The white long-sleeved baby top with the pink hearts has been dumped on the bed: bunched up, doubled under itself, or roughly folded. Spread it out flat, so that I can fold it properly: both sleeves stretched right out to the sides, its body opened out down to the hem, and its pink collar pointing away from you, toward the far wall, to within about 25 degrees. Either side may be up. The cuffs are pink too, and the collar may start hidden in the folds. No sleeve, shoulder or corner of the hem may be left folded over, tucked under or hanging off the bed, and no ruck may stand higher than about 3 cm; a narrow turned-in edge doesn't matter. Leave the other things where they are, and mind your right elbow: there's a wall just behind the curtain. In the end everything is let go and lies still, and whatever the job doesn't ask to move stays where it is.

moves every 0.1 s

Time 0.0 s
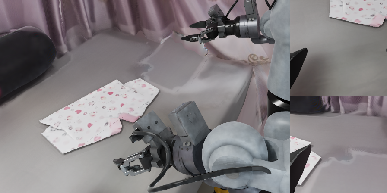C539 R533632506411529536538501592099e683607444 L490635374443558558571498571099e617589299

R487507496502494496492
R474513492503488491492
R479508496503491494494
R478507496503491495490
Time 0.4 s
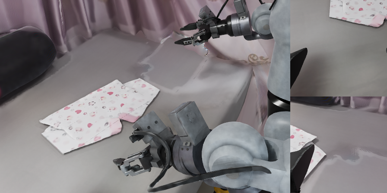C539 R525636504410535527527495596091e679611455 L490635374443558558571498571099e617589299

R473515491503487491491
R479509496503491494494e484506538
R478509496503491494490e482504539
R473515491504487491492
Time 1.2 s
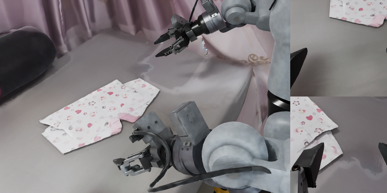C539 R508645498415552504496486599070e661616483 L490635374443558558571498571099e617589299

R479509498503491494490
R474516492504488491492e463492542
R479509498504492494494e471492534
R480512496503491493490
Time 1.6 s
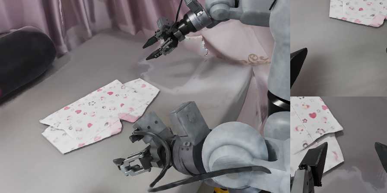C539 R498650496421560495480483596060e648613497 L490635374443558558571498571099e617589299

R475517491503487490491
R479509498503491494494
R479510499503491494490
R475517494504488490491
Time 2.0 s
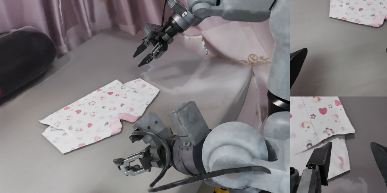C539 R490655493429569485463482591049e634610505 L490635374443558558571498571099e617589299

R478509499503492494494
R481510497502492494490
R482514495503491493491
R477509496503491494494
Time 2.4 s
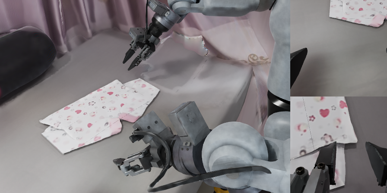C539 R482658491437575480452483586038e620607510 L490635374443558558571498571099e617589299

R487507498502495496500e476488509
R490506500502496497492e481489507
R491507499502495496492
R489505499501496496494
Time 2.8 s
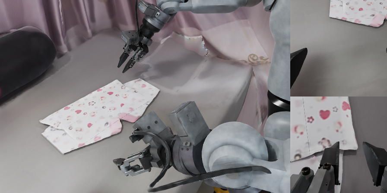C539 R478661490443579477444484581031e611602513 L490635374443558558571498571099e617589299

R491504499501496497500
R493504500501497498500
R493504500501497498500
R493504498501497498500
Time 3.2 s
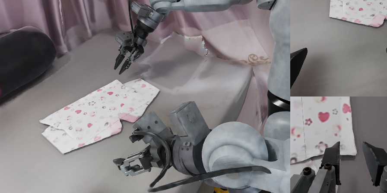C539 R474663489448581475440485578030e604600513 L490635374443558558571498571099e617589299

R493504499501497498500
R495503499
R498501500
hold
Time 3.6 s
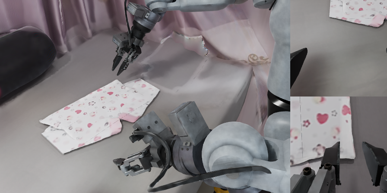C539 R473663489449582474438485577030e601599513 L490635374443558558571498571099e617589299

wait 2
R493509497
R487516495
R489516494
R492513498
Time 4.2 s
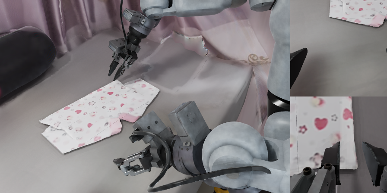C539 R469668487449582474437486577030e597601510 L490635374443558558571498571099e617589299

R492511499
R492510498
R493509498
R494507499
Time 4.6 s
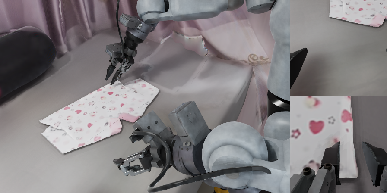C539 R466672486449582474438486577030e594601508 L490635374443558558571498571099e617589299

R496505499
R497505500
R498507501
R499508501
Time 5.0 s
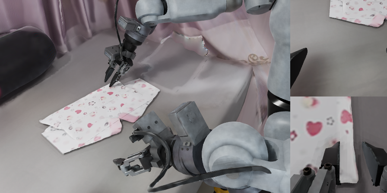C539 R465674486449582474438485577030e593602507 L490635374443558558571498571099e617589299

R500505501500500500471
R501504501500500499471
R502503501501500499481
R502503500501500499492
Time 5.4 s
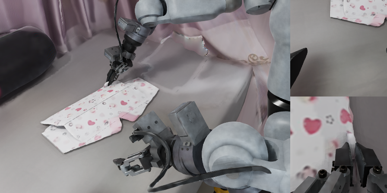C539 R465675486449582474437485576010e593602507 L490635374443558558571498571099e617589299

R501502500500500500492
R501501500500500500492
hold
hold
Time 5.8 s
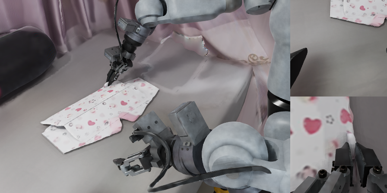C539 R465675486449582474437485576010e593602507 L490635374443558558571498571099e617589299

hold
hold
hold
hold
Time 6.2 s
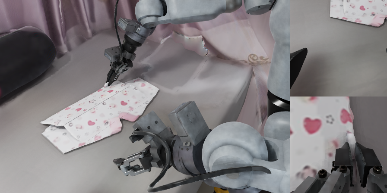C539 R465675486449582474437485576010e593602507 L490635374443558558571498571099e617589299

hold
hold
R502486499506500506492
R503471497512500512492
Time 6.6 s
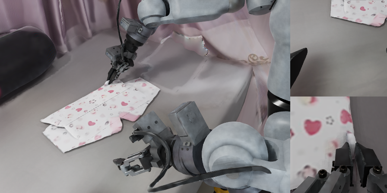C539 R466673487445581480439477576010e597603508 L490635374443558558571498571099e617589299

R505462489513499515492
R504459485513498515492
R507462484513498515492
R509464484512499515492
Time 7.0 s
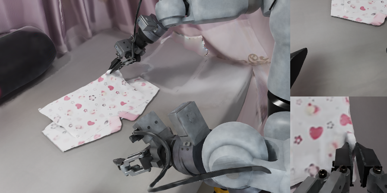C539 R468659484430571496446451569010e609605510 L490635374443558558571498571099e617589299

R512467482512499514492
R511467482512499513492
R506479486507498508492e514508493
R502491492501499503492
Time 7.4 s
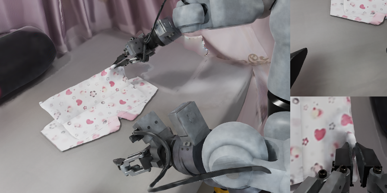C539 R472650479421561504453436560010e617608508 L490635374443558558571498571099e617589299

R498495500
R497496499
R498497499
R498497499
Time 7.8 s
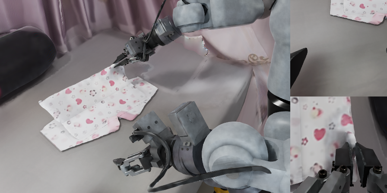C539 R472650479421561504453436561009e617609508 L490635374443558558571498571099e617589299

R498497500
R498498499
hold
hold
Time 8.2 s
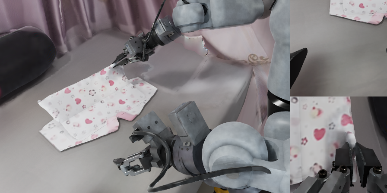C539 R472649479421561504453436561009e617609508 L490635374443558558571498571099e617589299

hold
hold
R503490497506499506492
R507481494512498512492
R513481486513496513492
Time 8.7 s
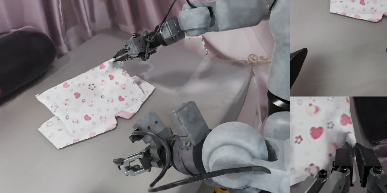C539 R473643479414550509461424552009e621609507 L490635374443558558571498571099e617589299

R513482485513496513492e526510489
R515483485513496514492e528511486
R518486483511497514492
R522488482512496513492
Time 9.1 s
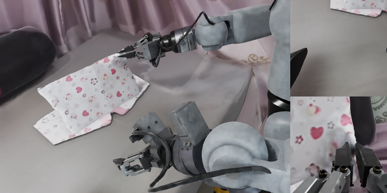C539 R478634473405528512477409534009e631612503 L490635374443558558571498571099e617589299

R525492479512495513492
R530498478509494511492e537504486
R533504477507494508492e539505483
R526505486504497504492
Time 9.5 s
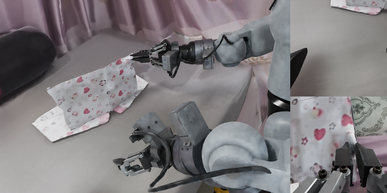C539 R489633465401512508490403520009e644613499 L490635374443558558571498571099e617589299

R525507487504497505492
R529508484505496507492e527499488
R529517483505496505492e527500486
R527521487504498504492
